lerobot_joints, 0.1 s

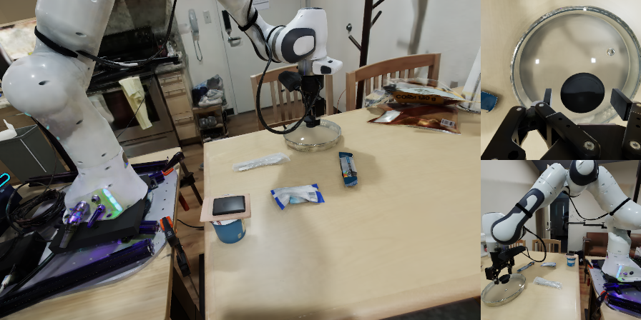R joints 10 42 6 -99 -6 140 23, 644 179 76, 0 0 -100, 6 100 0, 78. Camera 316 -581 475, 5 84 -54, 97 -17 -17
{"j1.pos": 9.8, "j2.pos": 41.6, "j3.pos": 6.2, "j4.pos": -98.5, "j5.pos": -6.1, "j6.pos": 140.0, "j7.pos": 23.5, "grip.pos": 88}

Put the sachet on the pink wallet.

{"j1.pos": 9.1, "j2.pos": 38.0, "j3.pos": 6.6, "j4.pos": -100.2, "j5.pos": -5.8, "j6.pos": 138.0, "j7.pos": 22.8, "grip.pos": 90}
